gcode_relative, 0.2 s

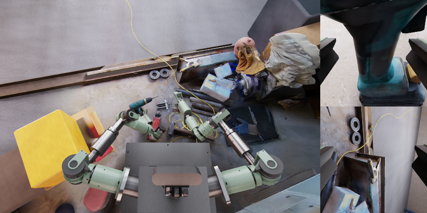R 437 -42 509, 79 26 -55, 54 10 83, 71. L 510 247 112, 78 49 -39, 43 -87 -23, 67. Camera 2 56 1491, 36 0 -93, 1 -100 1

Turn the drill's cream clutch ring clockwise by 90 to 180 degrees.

T1 G91 G1 X0.0 Y0.0 Z0.0 A0.0 B0.0 C0.0 S71.9
T2 G91 G1 X-9.2 Y-5.8 Z8.3 A-1.5 B2.8 C0.8 S67.8
